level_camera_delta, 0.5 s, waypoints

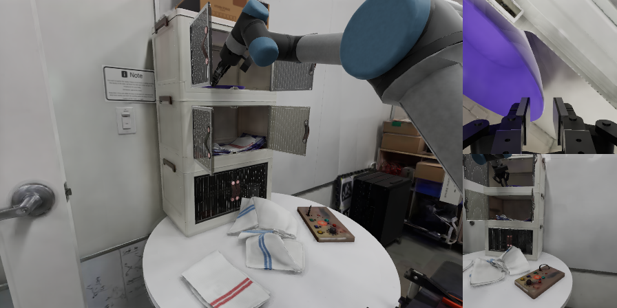R -63 -72 919, -48 65 59, -34 48 -81, 20. Camera 538, 0 23 97, 100 -1 0

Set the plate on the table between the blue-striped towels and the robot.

R485517516500500500499
